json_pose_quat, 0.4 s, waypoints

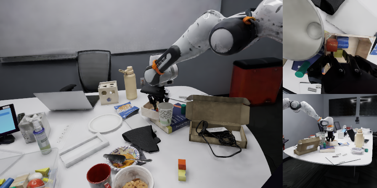R 751 14 74, 2 0 -100, 92 39 2, 41. Camera 21 593 607, 77 -49 -41, -56 -82 -8
{"arm": {"position": [0.751, 0.014, 0.074], "rotation": [0.007, 0.552, 0.834, 0.006], "gripper": 0.041}}

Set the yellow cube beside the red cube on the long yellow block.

{"arm": {"position": [0.753, 0.014, 0.074], "rotation": [0.008, 0.553, 0.833, 0.007], "gripper": 0.040}}
